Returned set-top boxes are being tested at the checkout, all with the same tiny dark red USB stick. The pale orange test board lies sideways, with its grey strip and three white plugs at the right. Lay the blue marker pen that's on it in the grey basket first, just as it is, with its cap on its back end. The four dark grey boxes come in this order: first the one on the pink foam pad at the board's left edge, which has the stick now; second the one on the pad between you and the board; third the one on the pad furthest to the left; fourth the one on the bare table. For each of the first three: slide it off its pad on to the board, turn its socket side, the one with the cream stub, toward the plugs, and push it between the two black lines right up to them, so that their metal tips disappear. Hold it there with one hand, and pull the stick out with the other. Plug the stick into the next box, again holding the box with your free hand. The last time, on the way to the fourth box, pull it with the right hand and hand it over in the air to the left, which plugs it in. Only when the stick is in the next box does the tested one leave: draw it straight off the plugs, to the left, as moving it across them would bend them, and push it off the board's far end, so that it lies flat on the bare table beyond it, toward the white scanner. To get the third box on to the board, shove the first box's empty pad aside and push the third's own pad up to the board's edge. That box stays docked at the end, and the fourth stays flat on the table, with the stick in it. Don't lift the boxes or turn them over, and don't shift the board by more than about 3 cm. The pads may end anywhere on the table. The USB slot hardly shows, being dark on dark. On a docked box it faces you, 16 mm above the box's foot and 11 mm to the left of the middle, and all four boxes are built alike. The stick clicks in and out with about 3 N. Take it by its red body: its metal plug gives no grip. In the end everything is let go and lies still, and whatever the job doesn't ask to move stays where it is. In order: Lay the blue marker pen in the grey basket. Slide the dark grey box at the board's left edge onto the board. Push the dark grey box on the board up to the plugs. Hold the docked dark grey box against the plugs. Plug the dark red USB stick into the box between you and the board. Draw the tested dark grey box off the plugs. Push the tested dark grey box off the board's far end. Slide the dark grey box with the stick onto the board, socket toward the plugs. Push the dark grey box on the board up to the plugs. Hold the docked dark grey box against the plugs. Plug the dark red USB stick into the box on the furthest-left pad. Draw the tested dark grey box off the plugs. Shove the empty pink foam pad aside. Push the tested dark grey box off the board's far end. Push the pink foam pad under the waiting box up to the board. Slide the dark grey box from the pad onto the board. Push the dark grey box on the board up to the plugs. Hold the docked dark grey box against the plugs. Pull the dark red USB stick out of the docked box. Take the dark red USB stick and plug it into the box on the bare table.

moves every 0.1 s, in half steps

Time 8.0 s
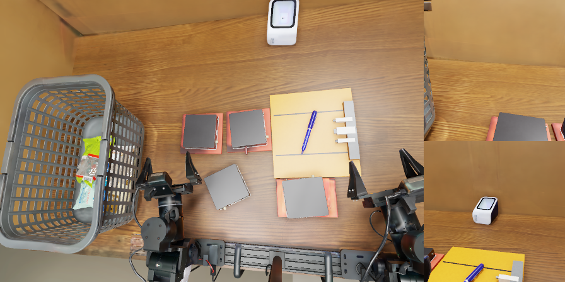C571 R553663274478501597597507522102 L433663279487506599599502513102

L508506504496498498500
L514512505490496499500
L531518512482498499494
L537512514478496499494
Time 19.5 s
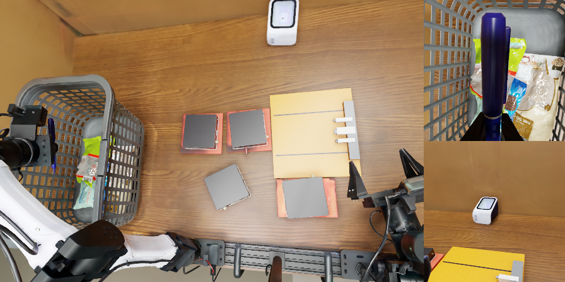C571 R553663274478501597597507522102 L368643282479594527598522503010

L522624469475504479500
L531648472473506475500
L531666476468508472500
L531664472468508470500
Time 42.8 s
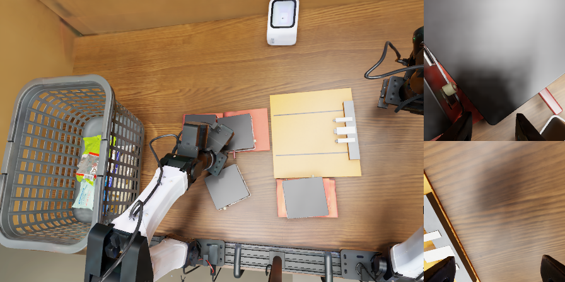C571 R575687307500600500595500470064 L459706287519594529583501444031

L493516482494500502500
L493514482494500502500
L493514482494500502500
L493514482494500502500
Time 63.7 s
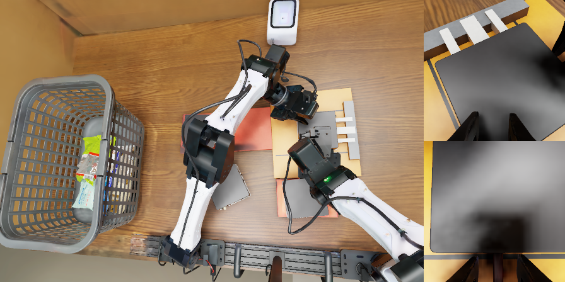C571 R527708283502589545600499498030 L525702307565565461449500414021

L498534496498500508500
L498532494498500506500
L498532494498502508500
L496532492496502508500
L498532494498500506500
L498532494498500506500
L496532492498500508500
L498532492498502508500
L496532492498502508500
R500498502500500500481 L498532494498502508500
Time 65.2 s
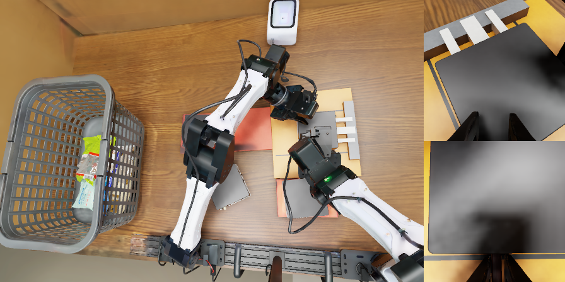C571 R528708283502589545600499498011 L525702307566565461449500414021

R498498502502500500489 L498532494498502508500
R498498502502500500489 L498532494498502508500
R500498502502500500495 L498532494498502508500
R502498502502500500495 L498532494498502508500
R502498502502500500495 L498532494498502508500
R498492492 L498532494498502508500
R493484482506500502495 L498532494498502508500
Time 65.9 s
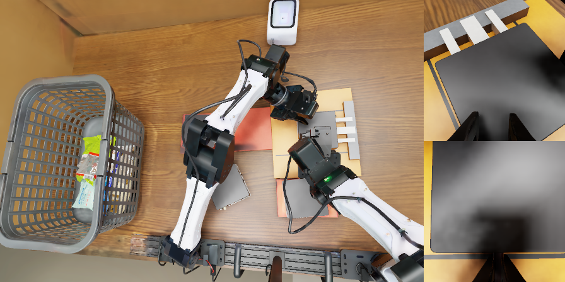C571 R527708283501590544600500498006 L525702307566565461449500414021

R499486474 L498532494498502508500
R500488468504500500495 L498532494498502508500
R500484470 L498532494498502508500
R500486466 L496532494498502508500
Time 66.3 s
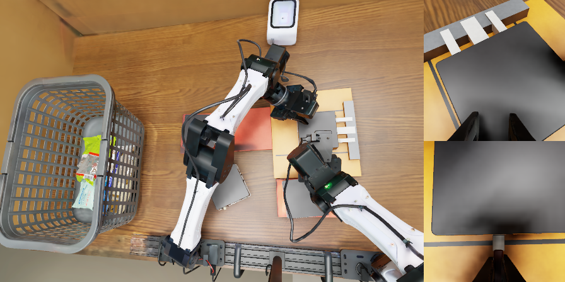C571 R527707280502589545600499497006 L525702307566565461449500414021

R498482468 L496534494498502508500
R501480482500498502495 L496532494498500508500
R505492486 L496532494498500508500
R503496490 L496532494498500508500
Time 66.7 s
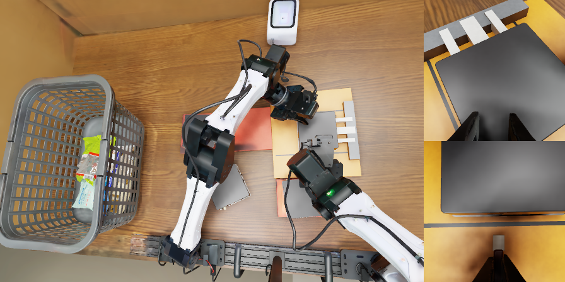C571 R527705277502589545600499498006 L525702307566565461449500414021

R500498492 L496532494498500508500
R500496494 L496532494498500508500
R500496494 L496532494498500508500
R500496494 L496532494498500508500
R498498494 L496532494498502508500
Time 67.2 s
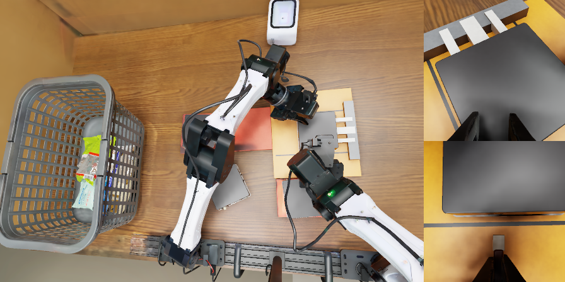C571 R527704277501589546600500498006 L525702307566565461449500414021

R500502494 L496532494498500508500
R500504494 L496532494498500508500
R500504494 L496532494498500508500
R500504494 L496532494498500508500
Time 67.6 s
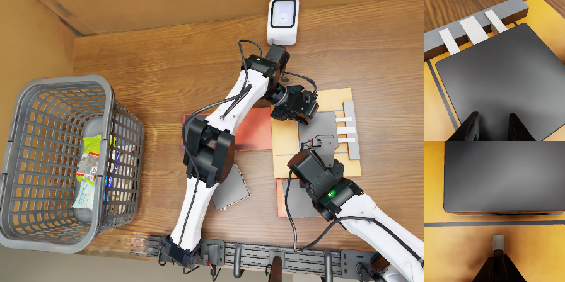C571 R527704277501589545600500498006 L525702307566565461449500414021

R500504496 L496532494498500508500
R500502496 L496532494498500508500
L496532494498500508500
L496532494498500508500
L496532494498502508500
L496532494498500508500
R510484501 L502490498502500506500
R520468503502498500495 L506450502506498506500
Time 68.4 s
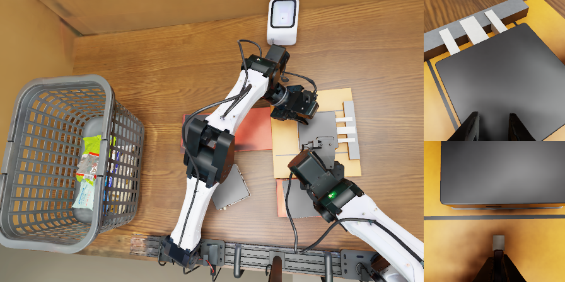C571 R528703275501590544600499499006 L525702307565565461449500414021

R528466493500484500495 L502438494508498504500
R533472478496472498495 L497426488510496499500
R530484464494446496495 L492420468506492496500
R522488463496422498495 L492414454506488492500
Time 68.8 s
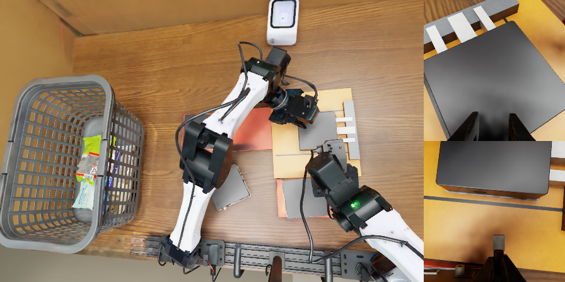C571 R534698271495590543599500513006 L523700303562569463450499414021

R514488463500406500495 L489420439501484490507
R508490464502396502495 L488430429498482492507
R504488466504394502495 L484444419496478494513
R500484470508392502495 L479452413494476494510
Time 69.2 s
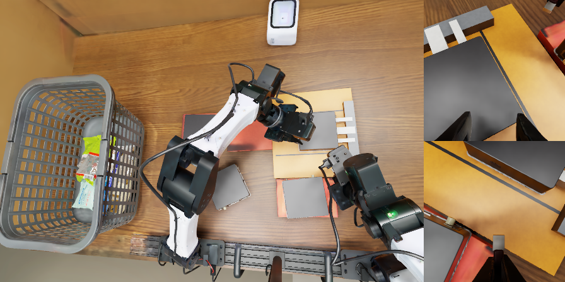C571 R539696266478591536585500553006 L519697291565569469456501410034

R501484474510394503495 L479454405494474494516
R503482480510396505495 L479454401494474492511
R503478484512398505495 L478456393492474492517
R506472492516400507495 L474458387492472492513
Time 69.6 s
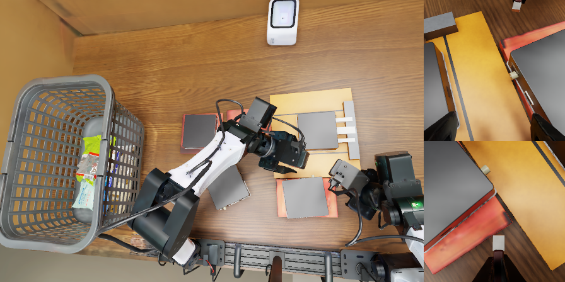C571 R543697258465592518552503585006 L515696274569569477467502406057

R510472491517402509495 L476458393492472492514
R513476489517404509495 L479460401490472493508
R513488487513414509495 L484468419492476492500
R513496487510426507495 L484476431492480494500
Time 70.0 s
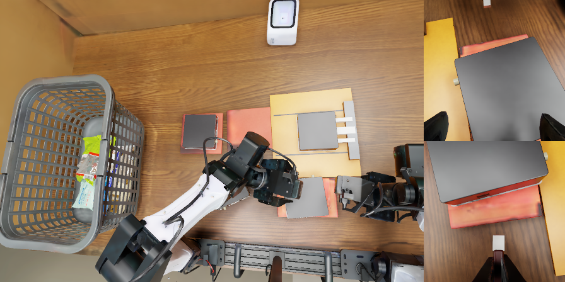C571 R546696252458591499512507599006 L511694258572567484477502403067

R503520486506446508495 L491490448494486494500
R493538484502462506495 L496500462496490492500
R486548495502484506495 L499512478496494494500
R482552499500498504495 L499516488494496494500
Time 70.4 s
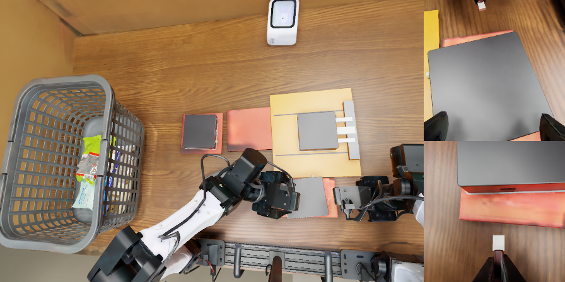C571 R546702250457590494493504600006 L510697252573567487481501402067

R474532507502500504495 L504504496496498494500
R466514508502500504495 L502498494496498496500
R474504507 L504488494498500494500
R486502503496506504495 L504484496498500494500
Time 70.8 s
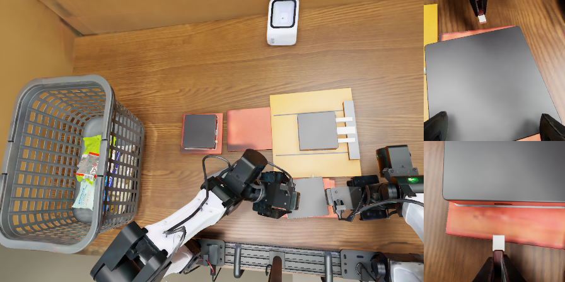C571 R542705251458591495490501599006 L510699252573567487482500402067

R492500502496506504495 L504484494498500494500
R492500502496504504495 L504484494498500494500
R492500502498504504495 L504484494498500494500
R494500504498504504495 L504484496500502494500
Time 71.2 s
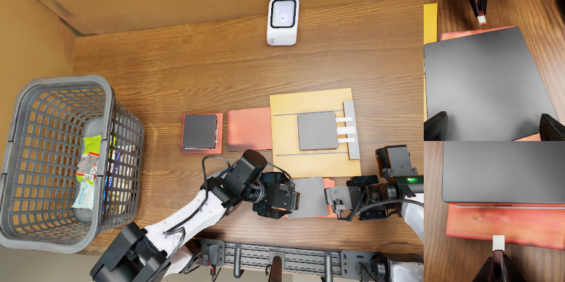C571 R542705252458591495491501600006 L510698252573567487483499401067

R494500504498504504495 L504486496500502494500
R496500502 L504492498
L502496498
hold
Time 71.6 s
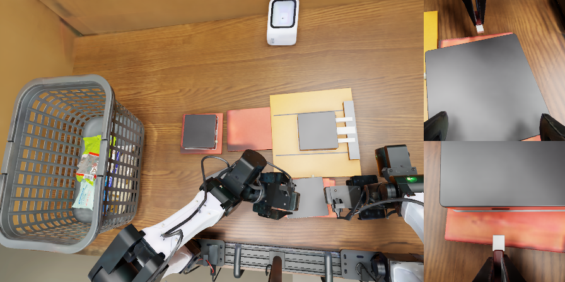C571 R541705252456590495492502600006 L510697251575565486482499402067

hold
hold
hold
R494500502500504500495 L498510506
R488500503498506500495 L499522512
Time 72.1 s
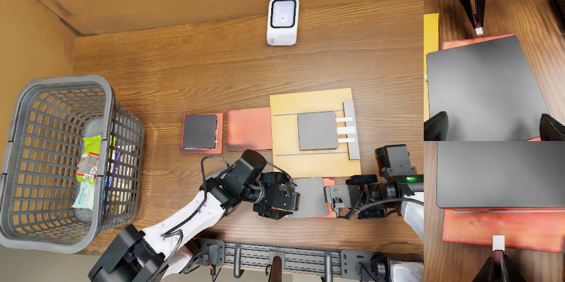C571 R541705252456590496493501600006 L511697252576564487482501402067

R482500499498504500495 L494530508500500504500
R480502497500500500495 L486540503497498510500
R486502497 L482536499495498512500
R492502494 L482536499495498514500
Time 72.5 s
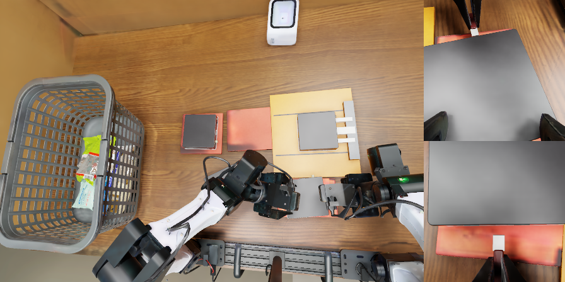C571 R539705253456590496493501600006 L510700251575565485482499402067

R498502492 L484530501497498512500
R498502494 L484530501497496512500
R498502494 L484530501497496512500
R498500494 L484530501495496512500
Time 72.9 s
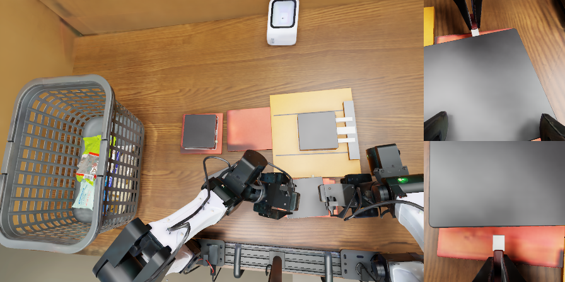C571 R538705253456590496494502600006 L510700251575565485481499402067

R500500494 L484530501495496512500
L484530501497496512500
L484528501497496512500
L486526501497496510500
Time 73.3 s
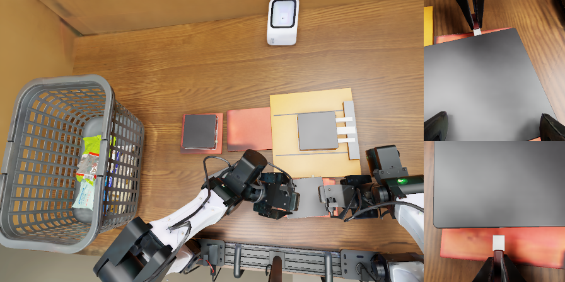C571 R538705252456590496493502600006 L510700251575565485481499402067

L486524501497496510500
L486524501497496510500
L486524501497496512500
L486524501497496512500
L486524503497494510500
L486524501497494510500
L486524501497496510500
L486526499495496512500
L486524501497494512500
R496500500 L486524503497494512500
R492502498498502502495 L486524501497494510500
R490502497 L488524501497496510500
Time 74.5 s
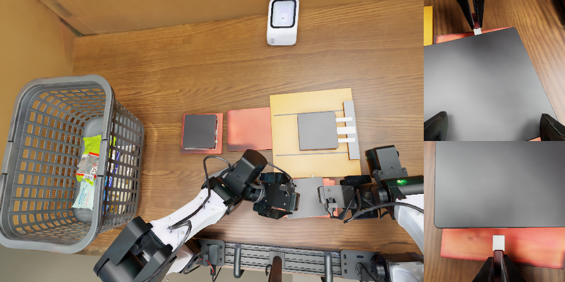C571 R538705252457590495493502600006 L510700251575565485480499402067

R486502497 L488522501497496510500
R482500499 L488522501497496510500
R478500499 L488522501497496510500
R476500497 L488522501497496510500
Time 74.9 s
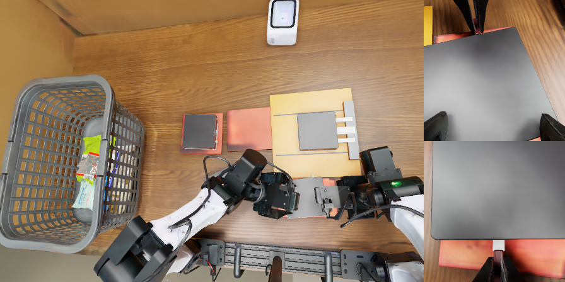C571 R536706252457590496493501600006 L510700251575565484480499402067

R472500497498500504495 L488522501497496510500
R480498497 L488522501497496510500
R488498499 L488522501497496510500
R488498499 L488520501497496510500
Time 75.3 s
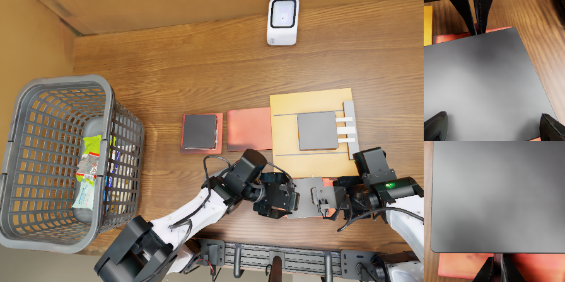C571 R535706252458591496492501600006 L510700251575565484480499402067

R488498499 L488520501497494510500
R488498499 L488520501497494510500
R488498499 L488520501497494510500
R488498501 L488520501497494510500
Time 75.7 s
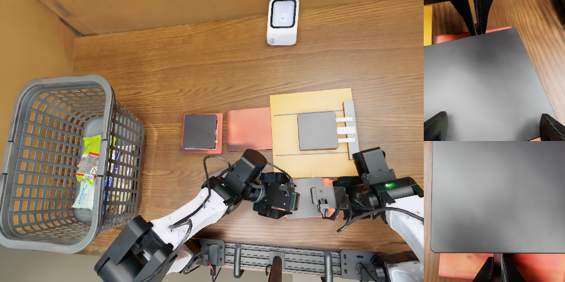C571 R535706252459591496493501600006 L510700251575565484480499402067

R490498501 L488520501497494510500
R490498501 L488520501497494510500
R488498501 L488520501497494510500
R490498501 L488522501497494510500
R490496499 L488520501497494510500
R490496501 L488520501497494510500
R490496501500500506531 L488520501497494510500
R490498501500500506531 L488520501497494510500
R496498498498500502520 L488522501497494510500
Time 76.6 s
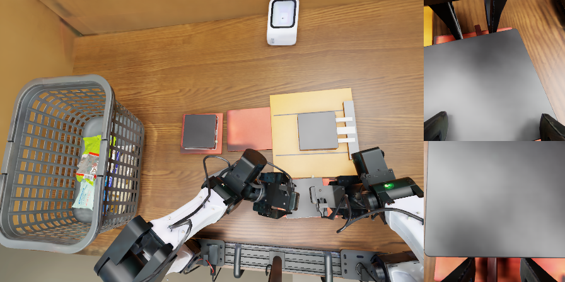C571 R533706252457590497493500600035 L510700251575565484480499402067

R498500494 L488522501497494510500
R498500494 L488522501497494510500
R498500494 L488522499497494512500
R498500494 L488522501497494510500
R510492503500498502500 L488522501497494510500
R523484515504496504500 L488522501497494512500
R531486516502498504500 L488522501497494512500
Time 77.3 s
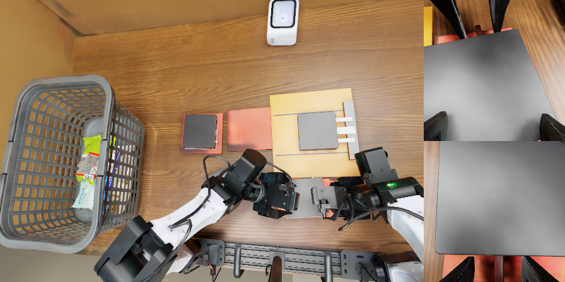C571 R534705251453588494493503600036 L510700251575564484480499402067

R539490526508498498500 L488522501497494512500
R540474532512498491500 L506502508500496508500
R536452532515498487500 L523482517504496504500
R532440538517498485500 L519462519504490506500
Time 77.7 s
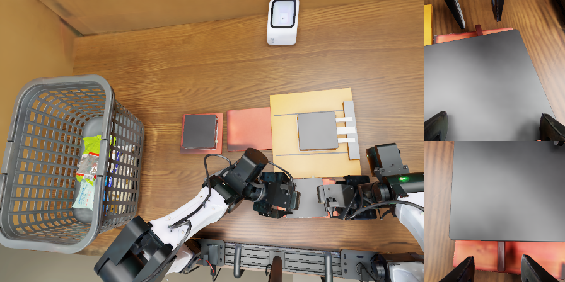C571 R535700251450586492493505600036 L510700252573566484481496402067

R534436542519500481500 L513444517502486506500
R539460556511500479500 L501438512496468508500
R546480570507502476500 L497430510490452509500
R553498601507504472525 L495436510484430509500
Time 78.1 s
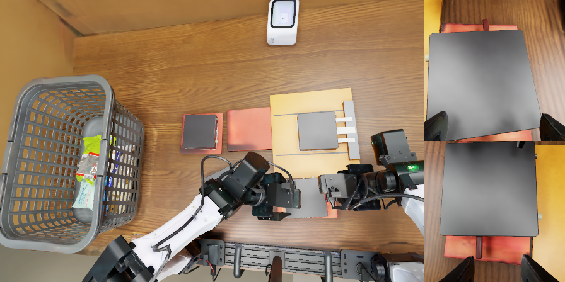C571 R535692258450586494494504600042 L508695251568573491497490400067

R561506623506504470525 L488450509477412511500
R568506645508508468537 L486464507471400514500
R572502652508510466526 L486470507467392514500
R570502643506508466526 L484476507467388512500
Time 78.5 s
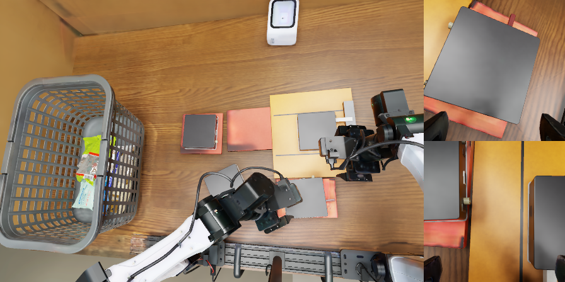C571 R539692280454589496498504600089 L504692248557582508542479412067

R569502629506508466515 L484474509469384512500
R563512603504506468507 L489472511471384512500
R561518587502506470500 L497470512472382509500
R557538557501504474500 L501470510474384509500
